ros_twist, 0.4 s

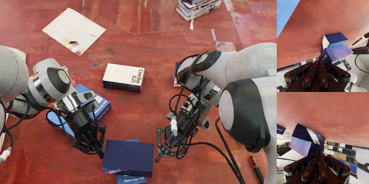R 334 -103 85, -73 59 -34, -54 -81 -25, 0. L 344 86 80, -61 -53 -58, 35 -85 40, 0. Camera -13 -47 953, 58 2 -82, 3 -100 0

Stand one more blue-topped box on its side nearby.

right_twist: {linear: {x: 0.001, y: 0.029, z: 0.056}, angular: {x: 0.03, y: -0.02, z: -0.06}}
right_gripper: {position: 0.000}
left_twist: {linear: {x: -0.005, y: -0.036, z: 0.054}, angular: {x: -0.04, y: -0.02, z: 0.04}}
left_gripper: {position: 0.000}
